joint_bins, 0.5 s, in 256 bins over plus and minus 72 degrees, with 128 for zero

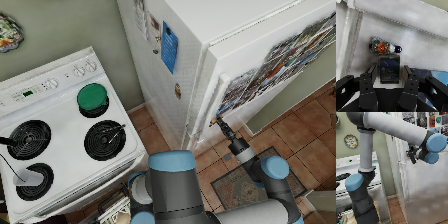R joints -219 -72 101 -29 -22 72, 525 39 298, 30 95 0, -30 9 95, 48. Camera 152 13 1058, 30 28 -91, 67 -74 0

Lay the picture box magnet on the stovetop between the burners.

121 127 128 123 119 129 0
